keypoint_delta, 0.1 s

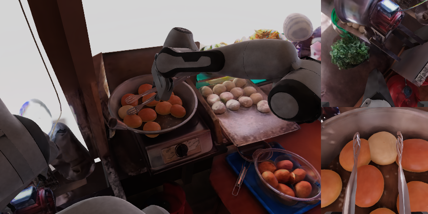R -18 726 883, -34 94 -8, -19 1 98, 55. L -307 576 342, 1 100 0, 50 0 87, 78. Camera 983, 0 67 74, 100 0 0

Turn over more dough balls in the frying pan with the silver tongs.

R503498509486496504488494495
